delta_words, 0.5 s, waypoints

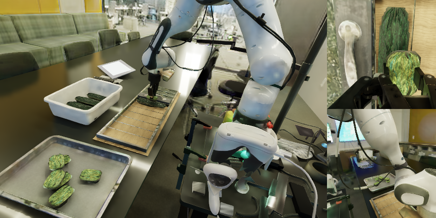R -4 518 1023, 2 100 -1, -29 0 -96, 39. Camera 586, 6 50 86, 99 -12 0

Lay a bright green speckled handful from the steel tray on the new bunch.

R left 6 down 20 away 6 tipaway 1 tipleft 1 close 39
